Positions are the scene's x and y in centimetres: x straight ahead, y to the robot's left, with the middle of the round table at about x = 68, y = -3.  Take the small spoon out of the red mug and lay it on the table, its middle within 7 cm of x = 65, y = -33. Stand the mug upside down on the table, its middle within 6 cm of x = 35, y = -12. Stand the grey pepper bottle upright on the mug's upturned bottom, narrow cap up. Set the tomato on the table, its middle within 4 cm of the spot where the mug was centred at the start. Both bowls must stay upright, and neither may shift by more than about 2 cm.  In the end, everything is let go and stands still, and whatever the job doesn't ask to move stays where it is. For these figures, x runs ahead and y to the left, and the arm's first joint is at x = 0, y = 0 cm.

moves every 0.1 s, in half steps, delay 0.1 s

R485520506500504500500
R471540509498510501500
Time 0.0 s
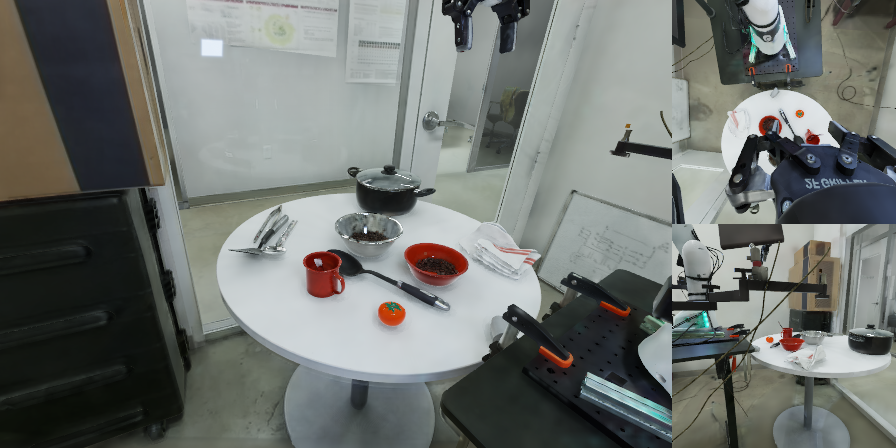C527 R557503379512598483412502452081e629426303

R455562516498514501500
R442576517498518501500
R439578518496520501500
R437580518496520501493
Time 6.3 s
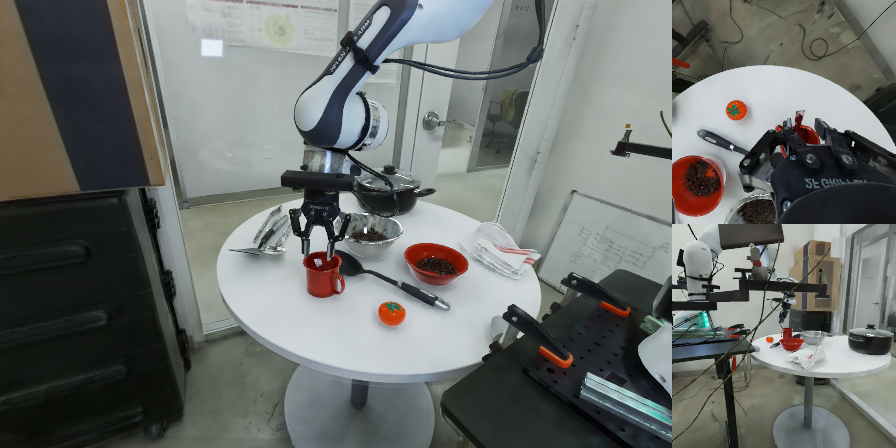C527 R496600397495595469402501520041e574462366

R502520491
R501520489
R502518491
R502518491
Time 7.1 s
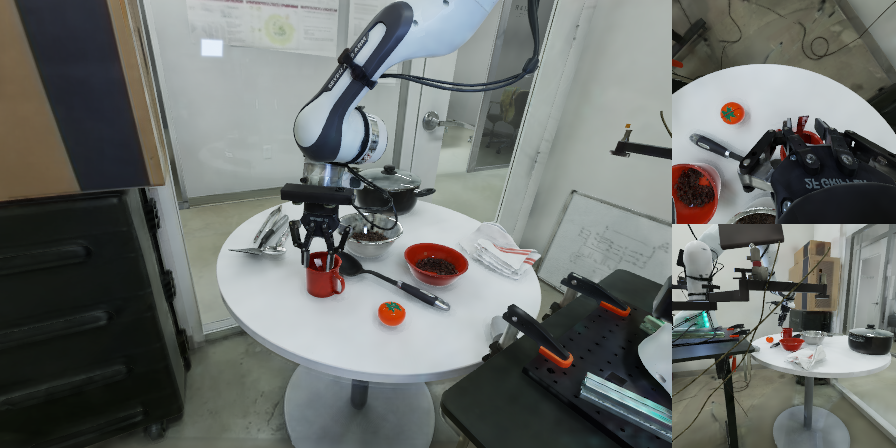C527 R496606395495595469402501520041e572465367

R501502498
hold
R503500495501498502460
R505500495501498502460
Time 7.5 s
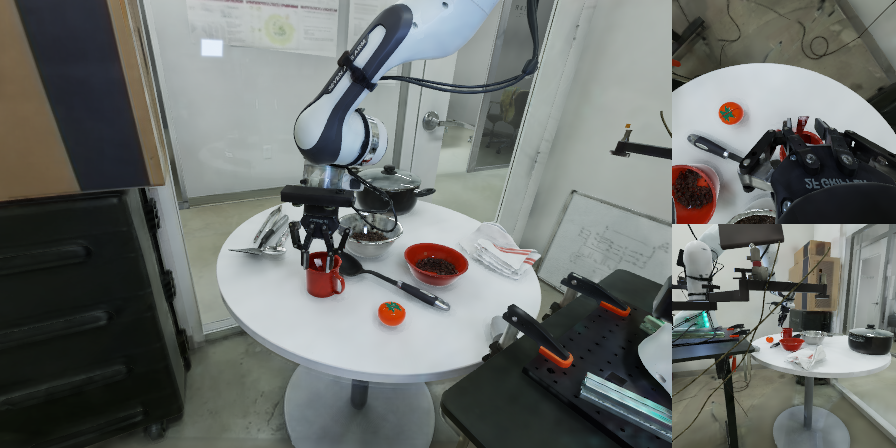C527 R496607395495595470402501520040e572465367

R503498495501498502461
R501496498500498500471
R501494498500500500480
R501494498500500500484
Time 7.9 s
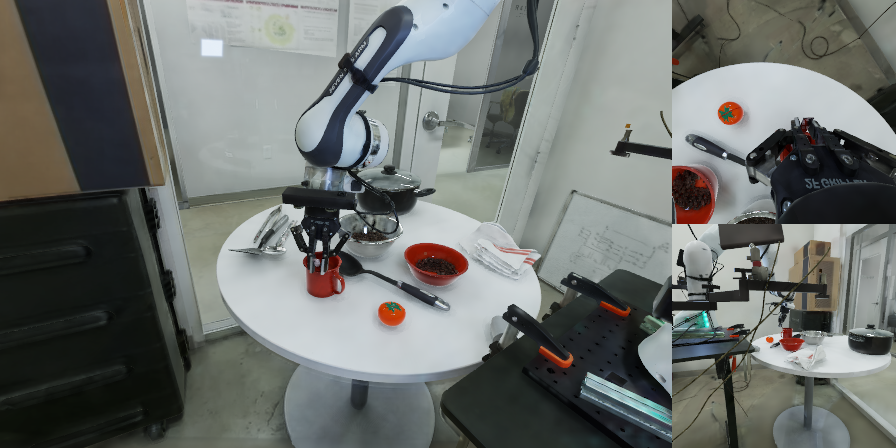C527 R496607395494595470402500519015e572465367

R501494498500500500485
R501494498500500500485
R500494500
R500496500
hold
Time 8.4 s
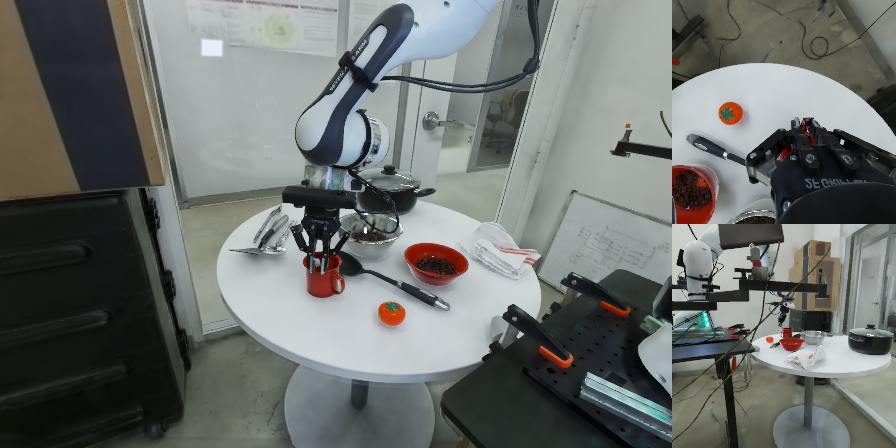C527 R496607395494595470402500519015e572465366

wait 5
R498476494
R498452486
R495412474
R499380463
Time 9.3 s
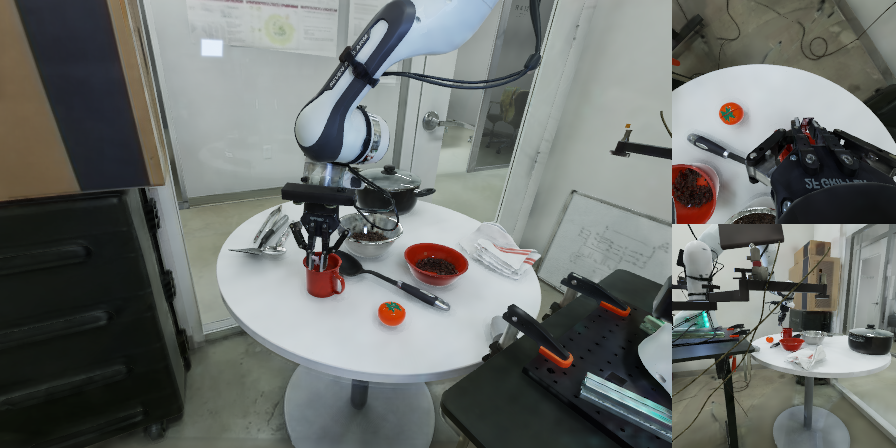C527 R495604394493595470402499519015e573462365

R501354454
R504342451
R534362481505508495490
R561384511511512493490
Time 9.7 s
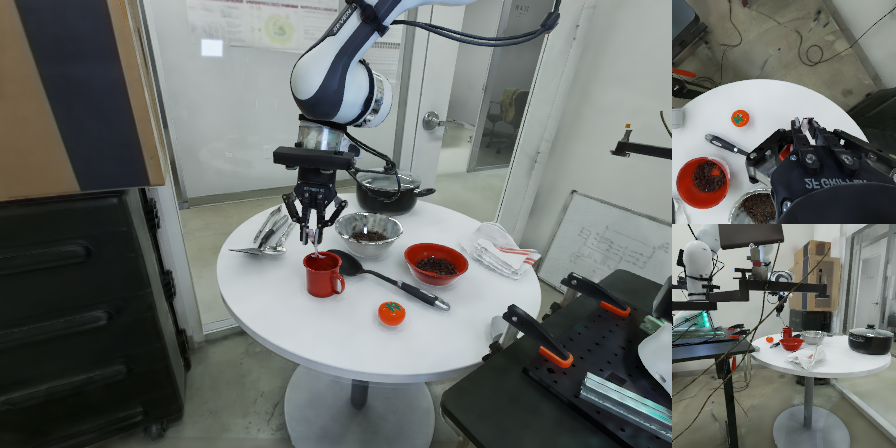C527 R493584389492595471402498518015e579451358

R583436541514514492490
R592476559514514490490
R590506570514514490490
R566516557513512493490
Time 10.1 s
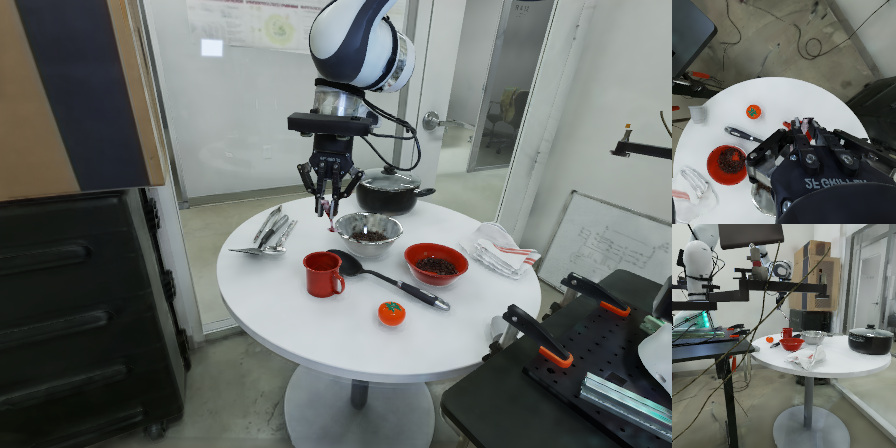C527 R502573394493597476403498524015e586442352

R559520561514510492490
R558518564517510494490
R564516572519512493490
R552510559515510494490
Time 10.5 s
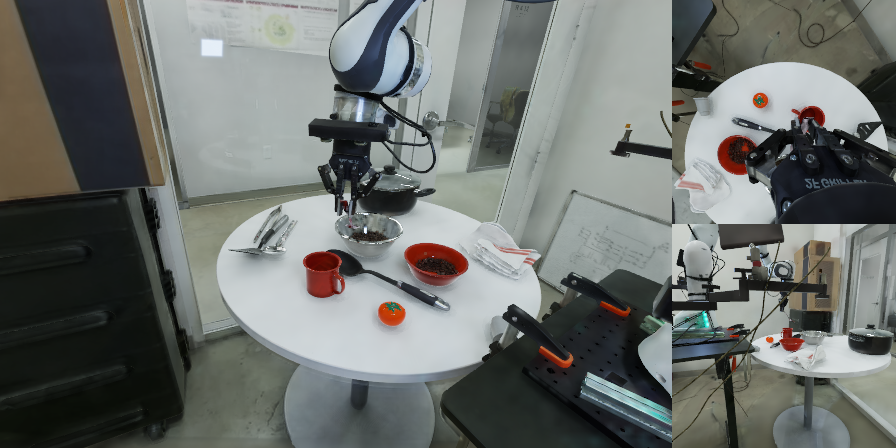C527 R511576402494598482404499529015e588441352

R555510562514510492490
R558510566516510492490
R565514574518510491490
R553512561515508494490
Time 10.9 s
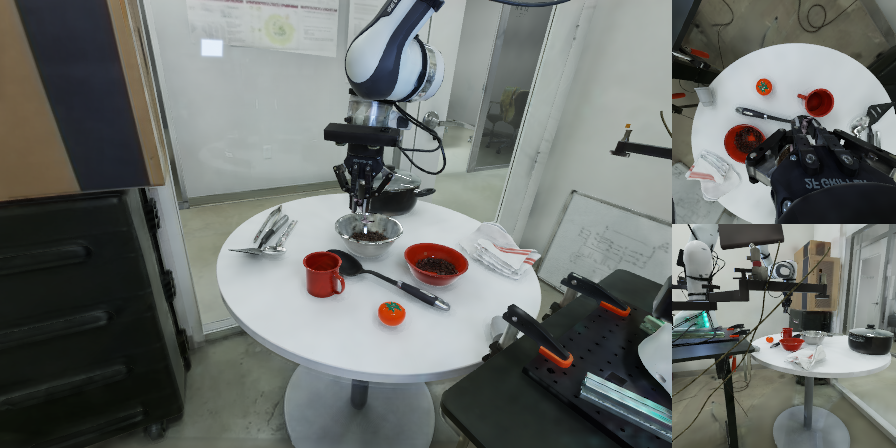C527 R519578411495599488406500534015e589441353

R553512561515510494490
R556512566517510494490
R563514575516510492490
R550512559514508492490
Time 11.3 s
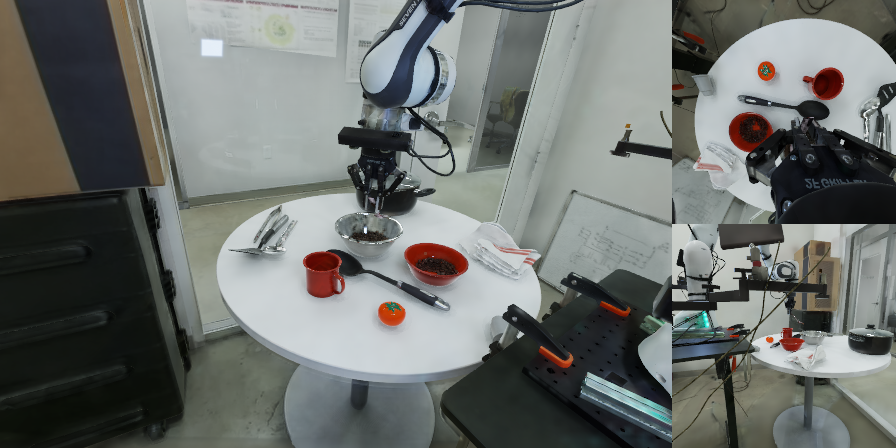C527 R527580419497600494408500539015e590441354

R551514563514508492490
R552518567514510492490
R561522577516510492490
R548522564514508492490
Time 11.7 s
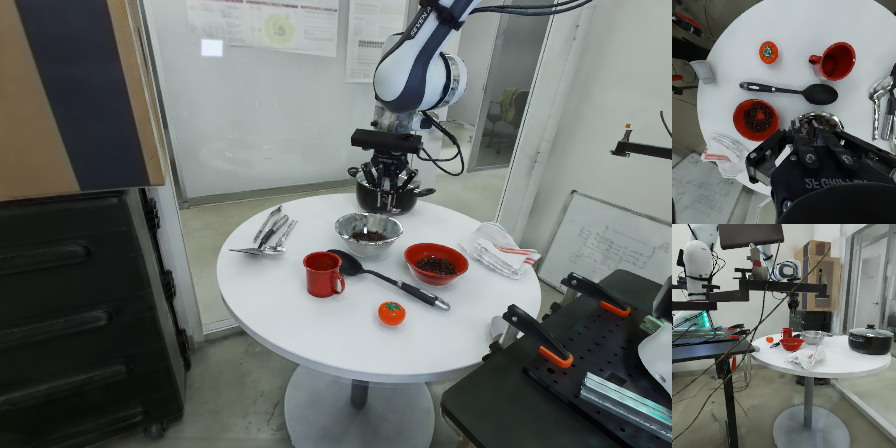C527 R535580427500600500410500543015e591441355

R550526568514508492490
R551528569514510492490
R557530578516510490490
R546526567512508491490
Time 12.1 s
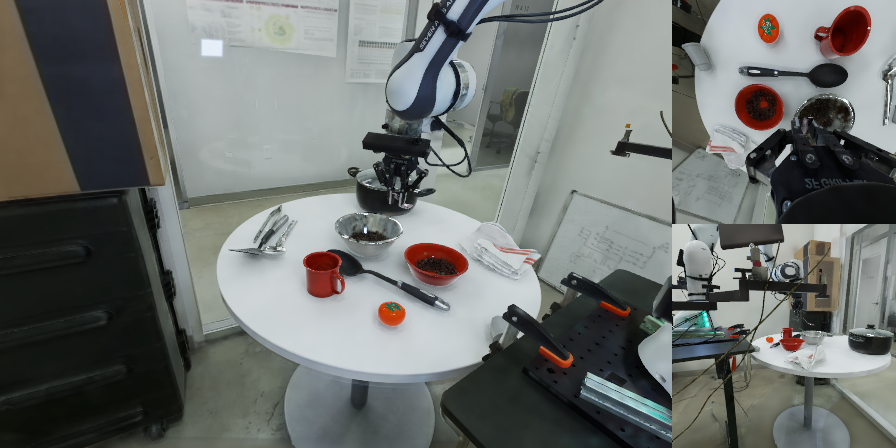C527 R544582435502600506412499547015e591442357

R547528569512508491490
R546528575514508490490
R554530587516510490490
R542528574514508490490
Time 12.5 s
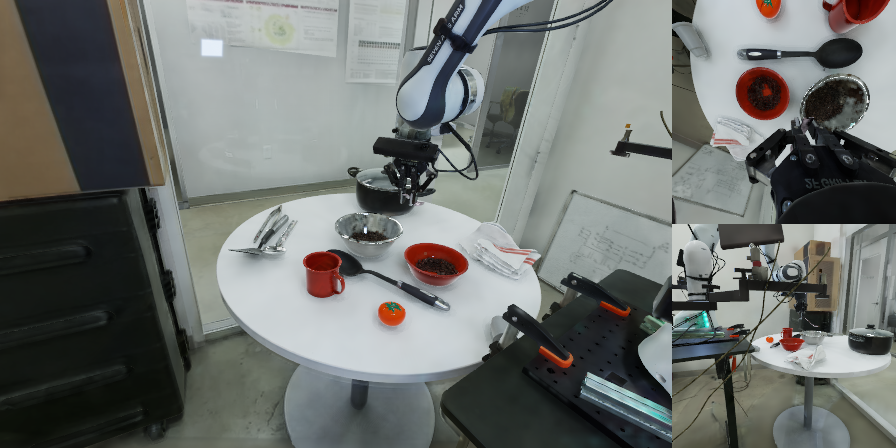C527 R552585443506599510414500552015e591444359

R543532578514508490490
R543534580516508490490
R550538588515508488490
R540534574513506488490
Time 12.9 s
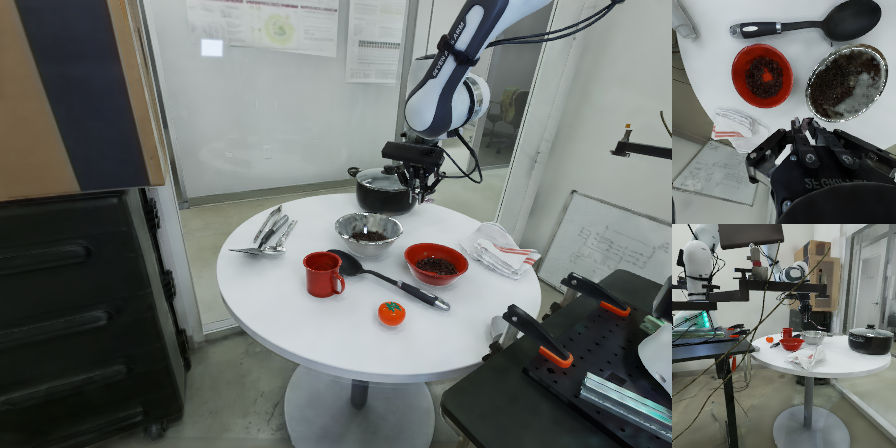C527 R560587451510598515417499556015e590447363

R540536576513506488490
R541540580515508488490
R549544586515508488490
R537538573513506488490
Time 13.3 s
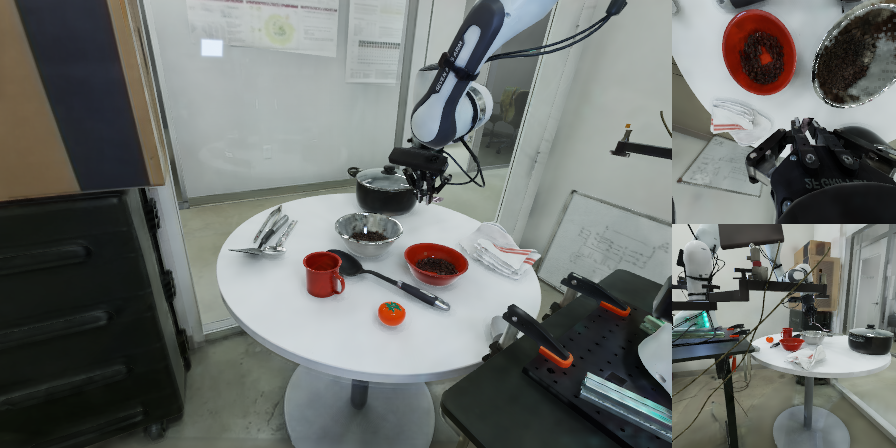C527 R568591459514597519420499561015e588451366

R538542575513506486490
R539546579515506486490
R547552585515506486490
R535546573513504488490
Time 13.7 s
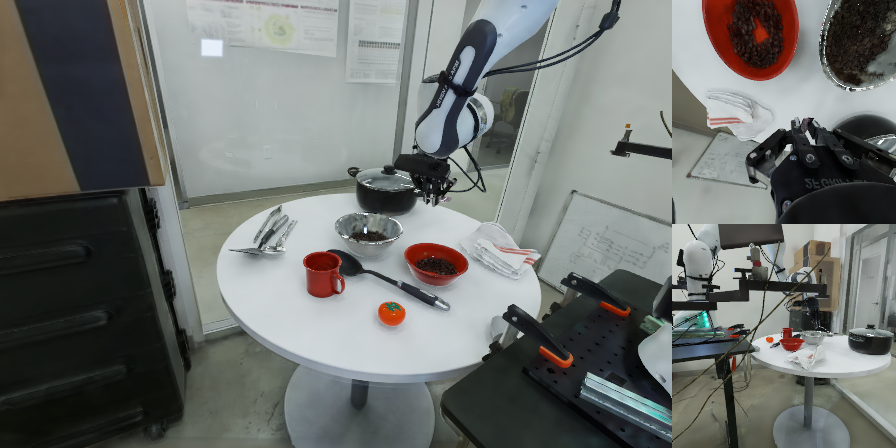C527 R575595467519596523424500565015e586456370

R535554573513504486490
R538560575513506486490
R543566580515506486490
R533556570513504486490
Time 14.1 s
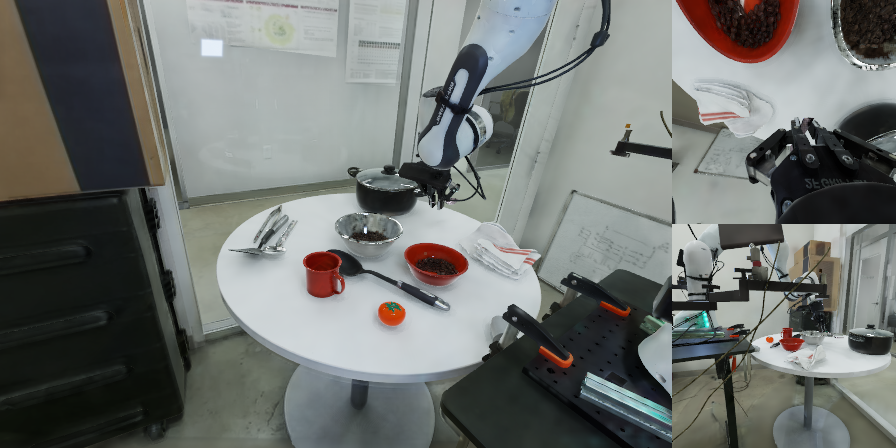C527 R582601474524594526427500568015e583463375

R530566567513502486490
R530574567513502486490
R529578565511504487490
R526584559512502489490
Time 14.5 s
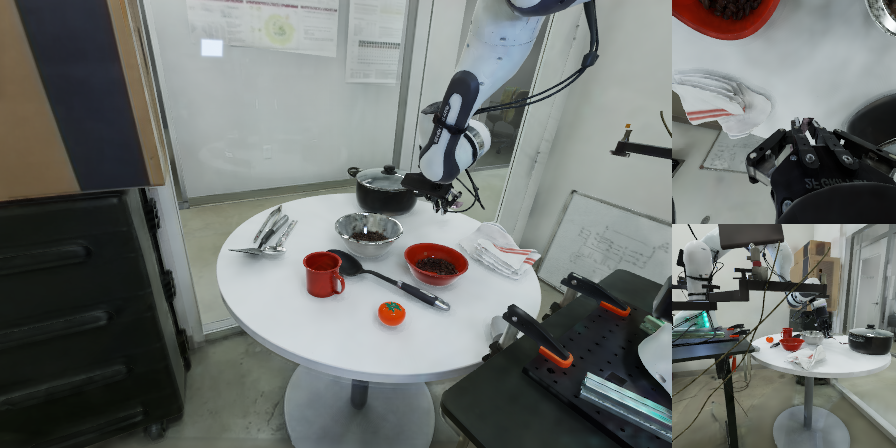C527 R588608480529591529430500571015e581472379

R518582555510502489490
R513578548510500491490
R507560542509500494490
R503554536507498496490
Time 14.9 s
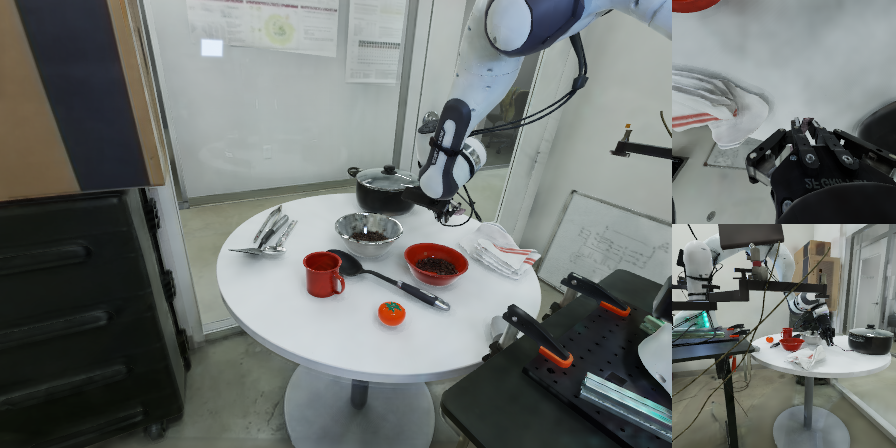C527 R592618485534589530432501573015e579482382

R500546531505498497490
R499544527
R498542525
R500540523503500497490
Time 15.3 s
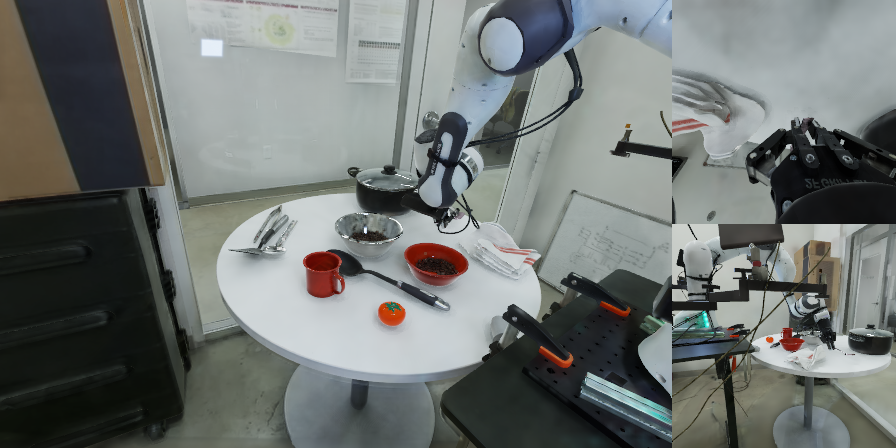C527 R593622486535588532432501573015e578488383

R499538521
R499538521
R499538519
R498532517
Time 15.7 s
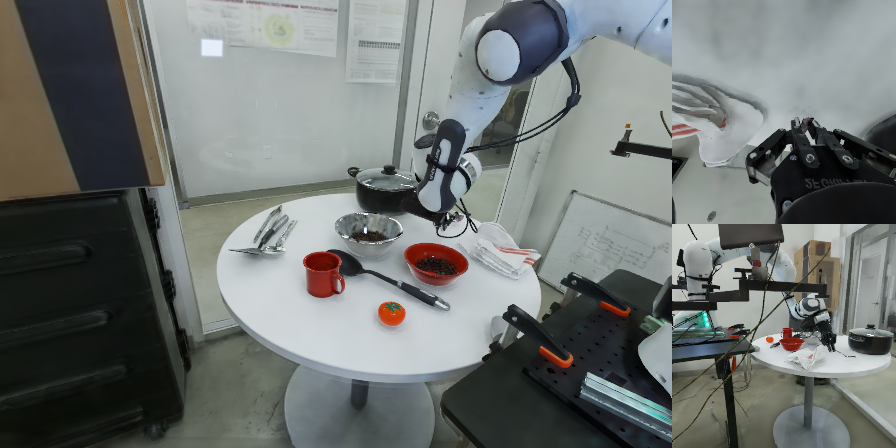C527 R593625487535588532432501573015e578491384

R498528517
R498522517
R500520516
R500518515
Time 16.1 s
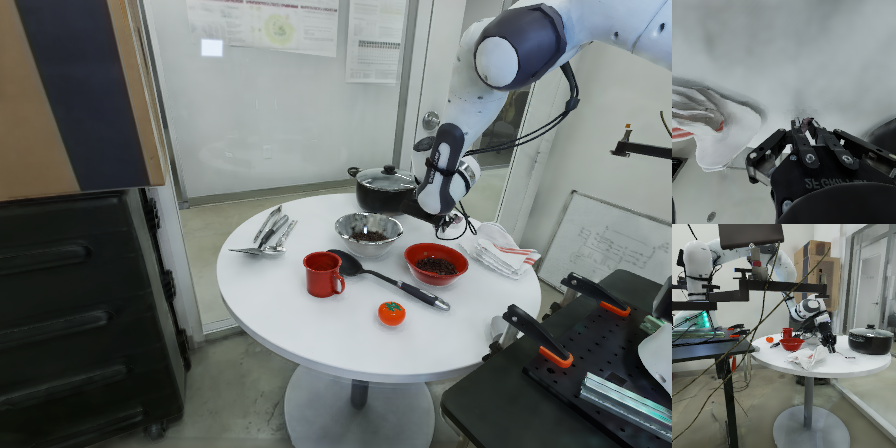C527 R593626487535588532432501573015e578492384

R500518515
R499518513
R500514508
R499508504
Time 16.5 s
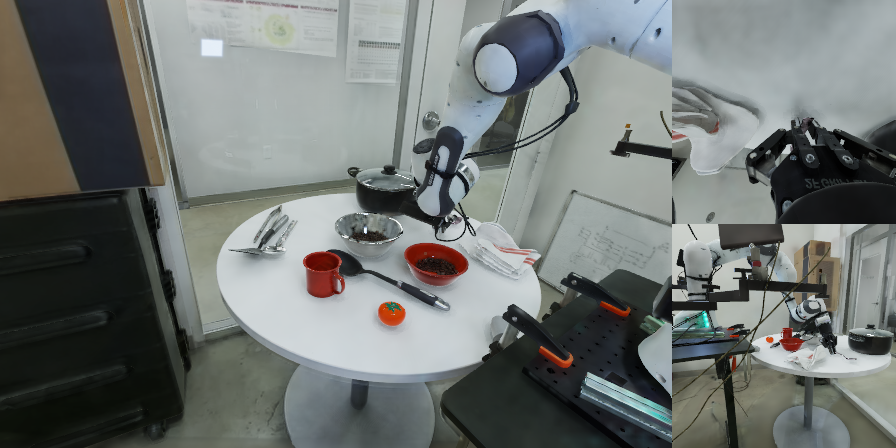C527 R593628489536588533432500573015e578494385

hold
hold
R499496498
R501496496
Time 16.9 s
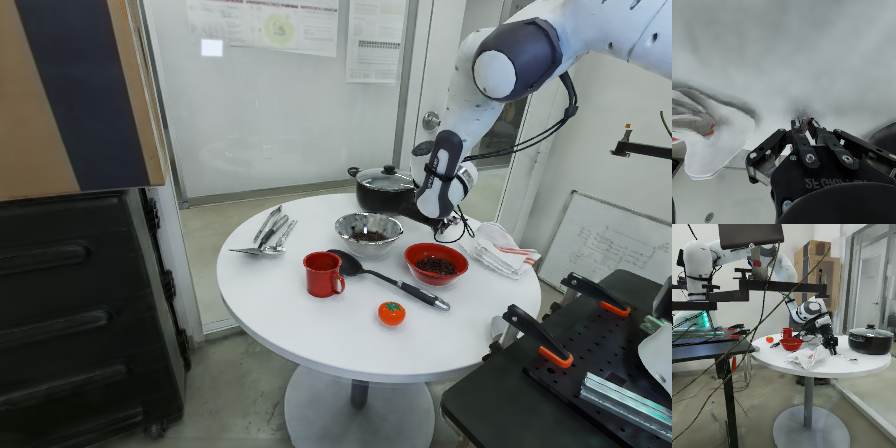C527 R592629490536587533432500573015e578496385

R501498496
R501498496
R501498496
R501498496
R501498496
R501498496
R501498496
R501498496
R501498496
R501496496
R501496498
R501496498
R501496498500500500519
R501496498500500500519
R499496498500500500519
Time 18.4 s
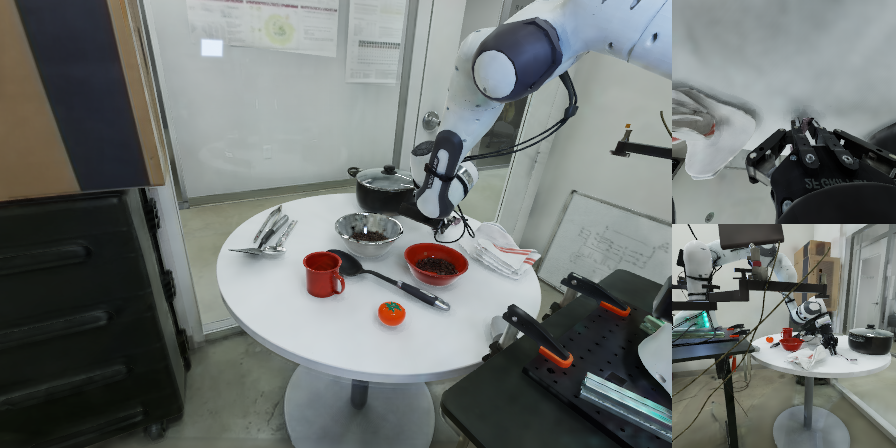C527 R593629489536587533432500573019e578496385

R499498498502500499510
hold
hold
hold
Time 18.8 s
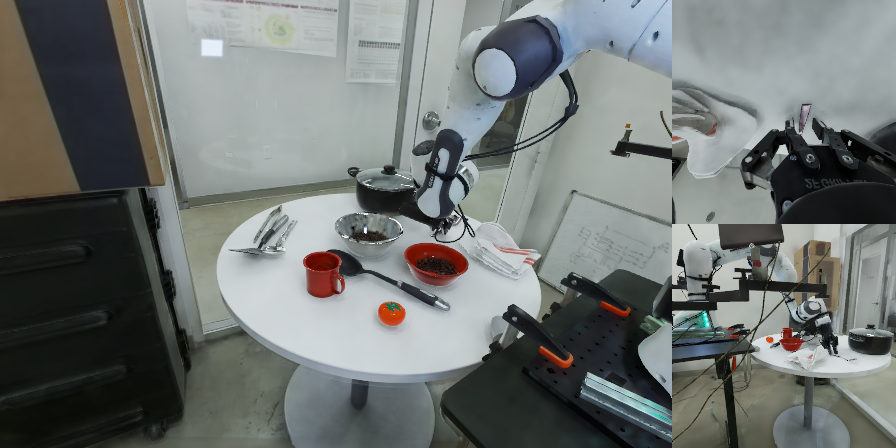C527 R593629489536587533432500573034e578495385

hold
hold
hold
hold
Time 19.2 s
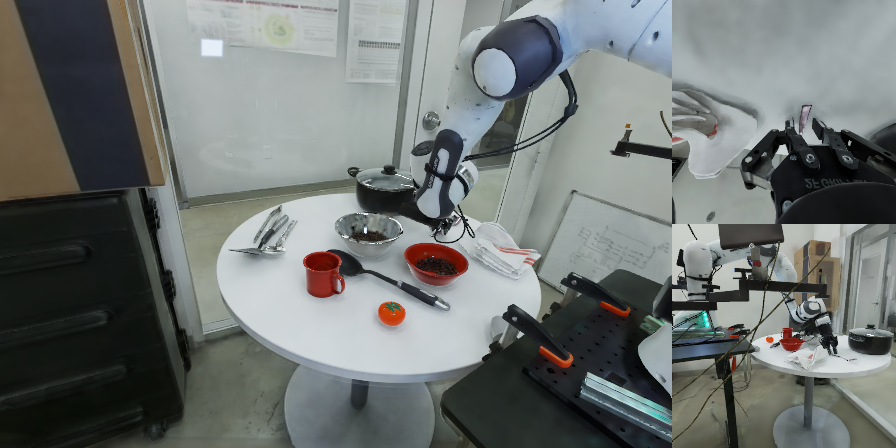C527 R593629489536587533432501573034e578495385

hold
R498474501501498502500
R496448499
R480410480499488502500
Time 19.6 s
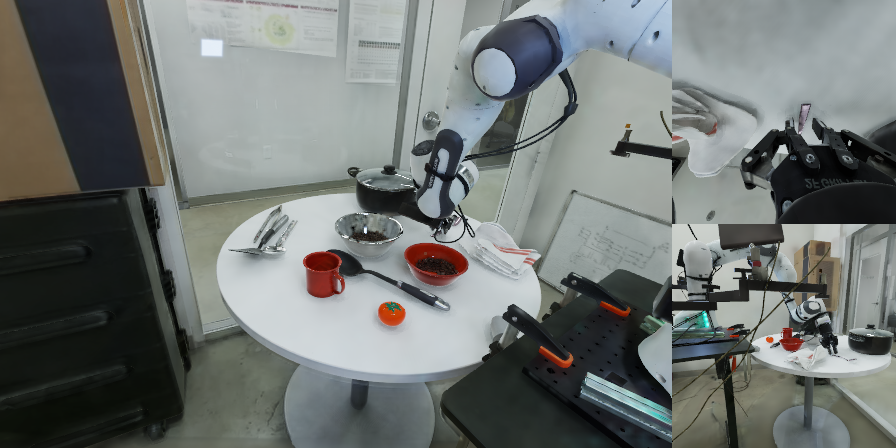C527 R593628489536587534432500573034e577494384

R467380461496478501500
R444376428494464502500
R427384401490456503500
R426412391488454503505
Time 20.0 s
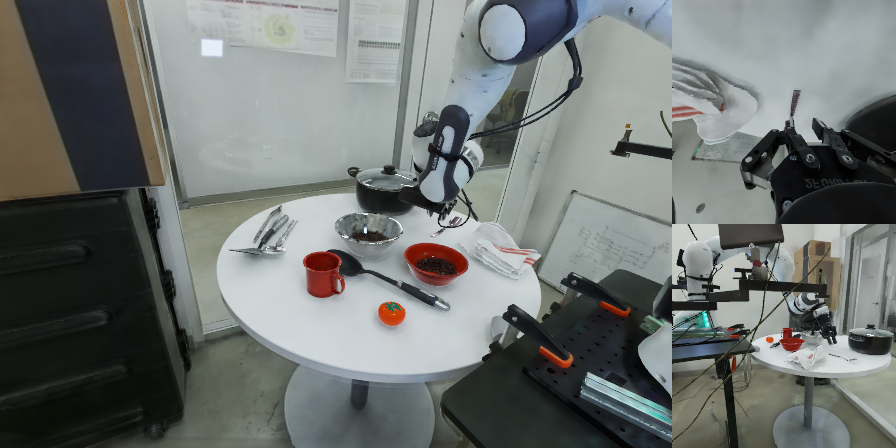C527 R587613487532587539424498565034e576482379

R433438391488456503505
R444454405490458503505
R449466414492458502500
R447472421494458502500
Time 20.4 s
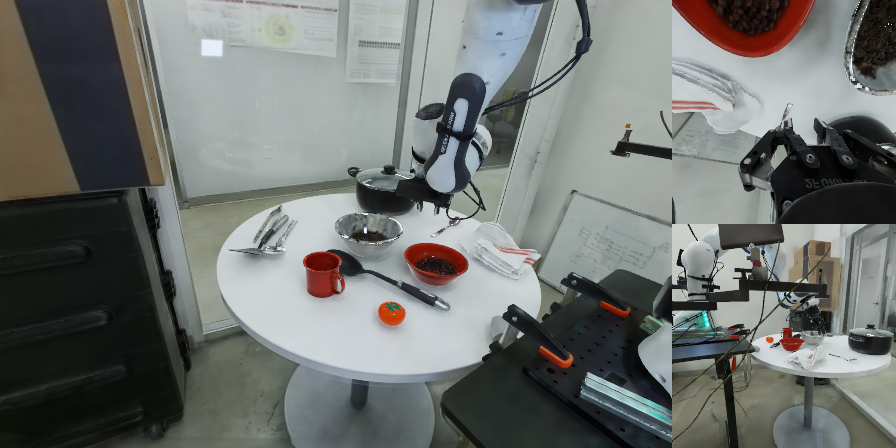C527 R575604473522589541412499548039e575467371

R448476427494460500500
R445478430494458500500
R443478430496458499500
R444478436496460499500
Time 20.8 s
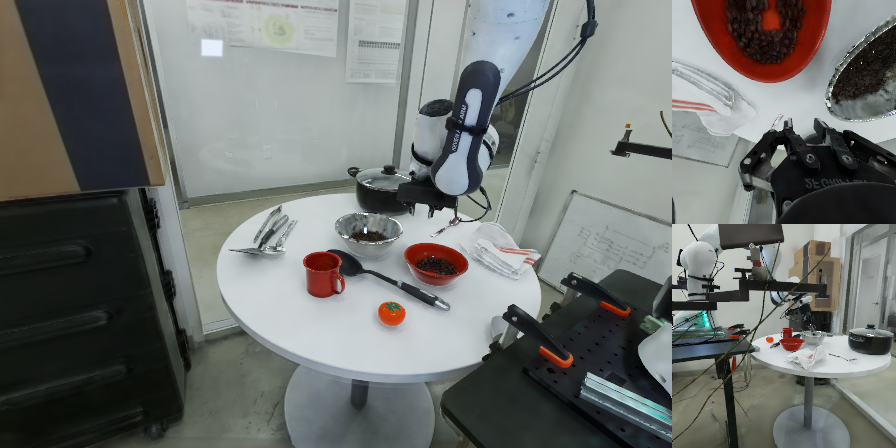C527 R566602461512590542404499530039e574461365

R444482434496458499505
R442482434496458499505
R445484440496460499500
R443486438496458499500
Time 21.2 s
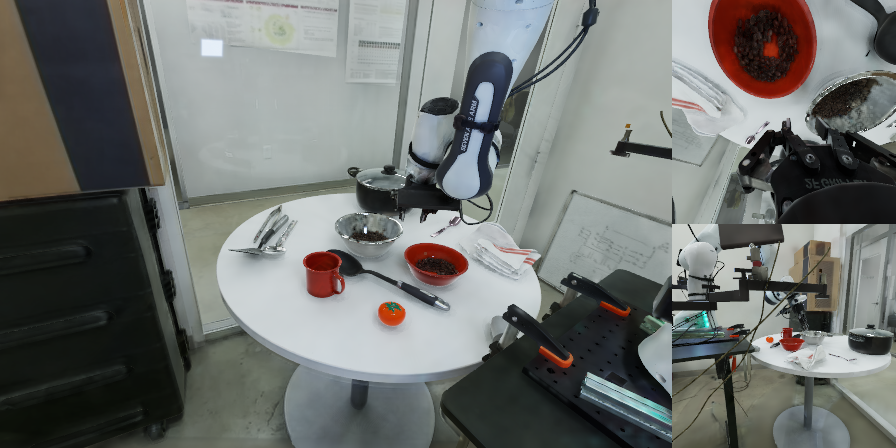C527 R557601450504591541401500510044e574458361

R438488437496458499500
R439488441496460499500
R439490439498458499500
R437490440498458499500
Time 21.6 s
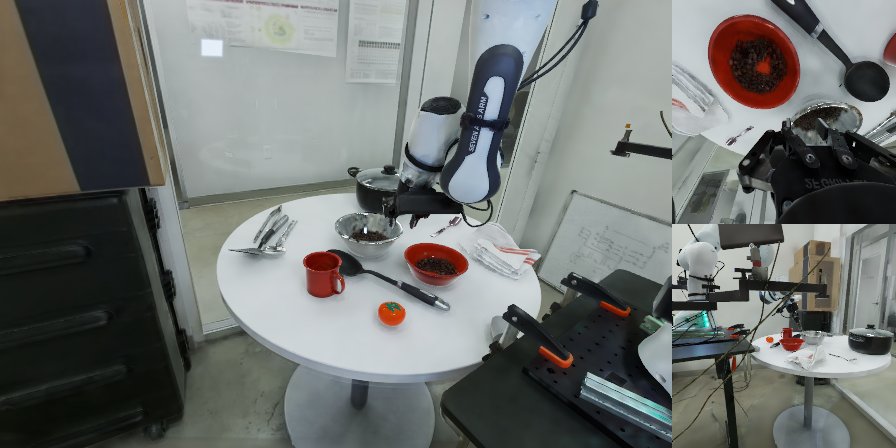C527 R548601439496592539400499491044e573455358

R440492443498460499500
R440492443497460497506
R438492444497458497506
R439492448498458499500
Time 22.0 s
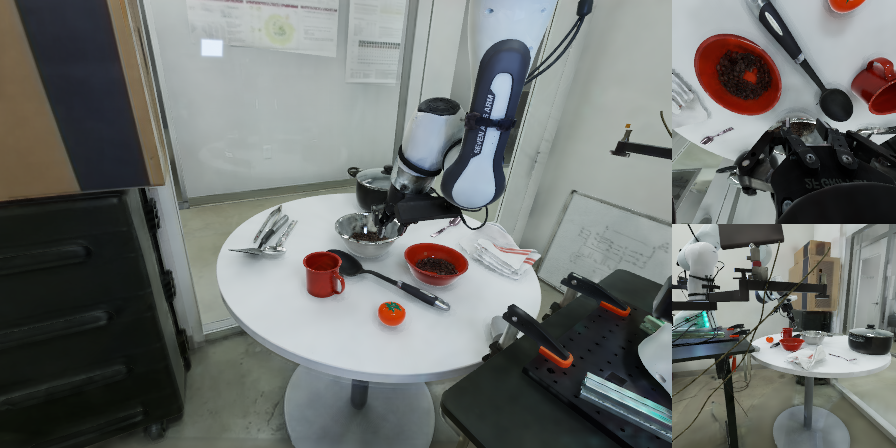C527 R539601428489593535404500472047e573454355

R438494446498458499500
R438496446499458498500
R441496449499460498500
R439496448499460498500
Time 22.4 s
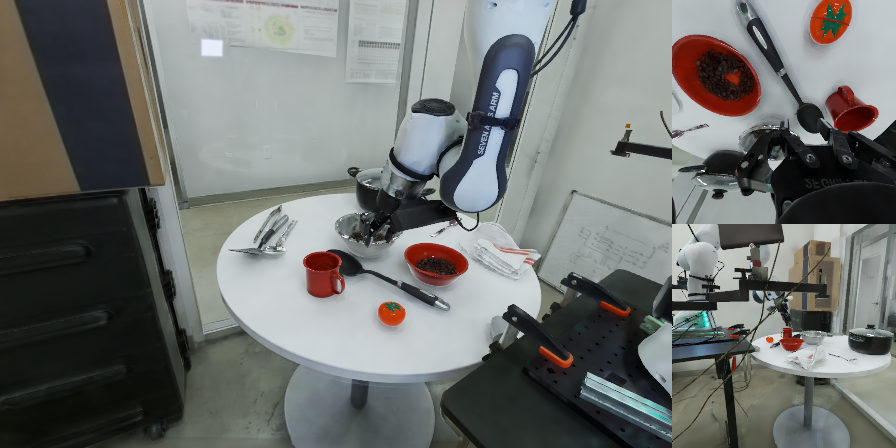C527 R529602417483594530412499453050e573453354

R437498448499460496500
R440496453499462498500
R457496476501472498500
R464496489501476498504
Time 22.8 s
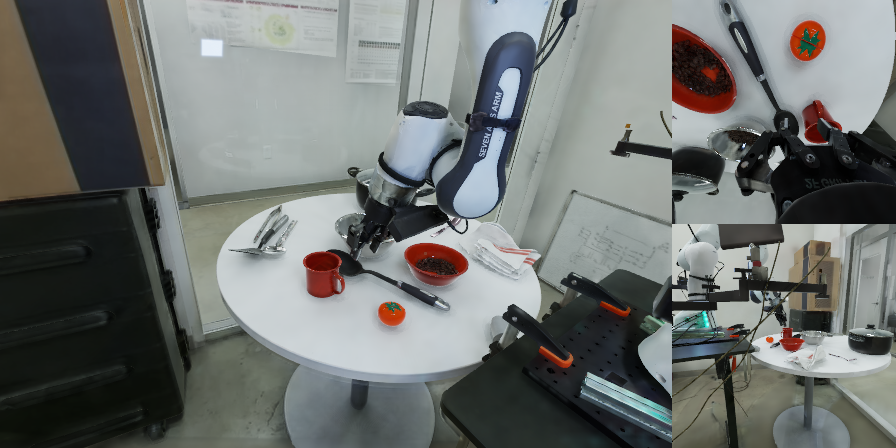C527 R521603406479595525422499438050e572453352

R470496497503478497500
R469496500503480497500
R470496504503482497500
R472496505503484497500
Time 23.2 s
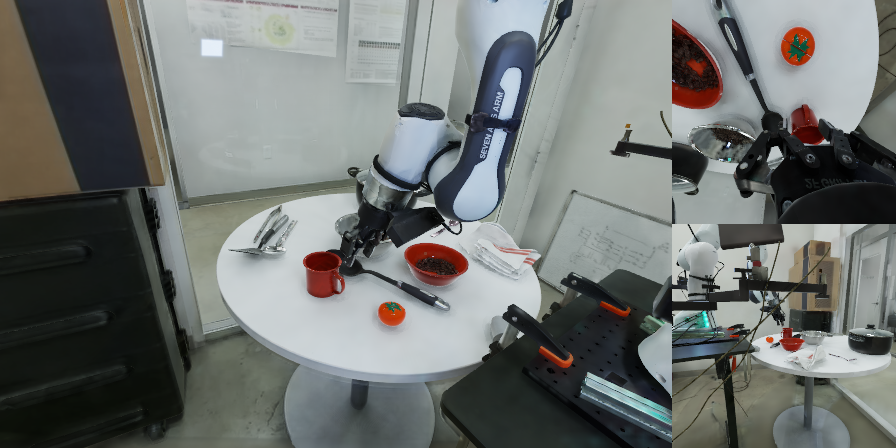C527 R517603401477595522428498430054e572453352

R479496514503490497500
R482496517503490497500
R484496519503490497500
R482498517503490495500
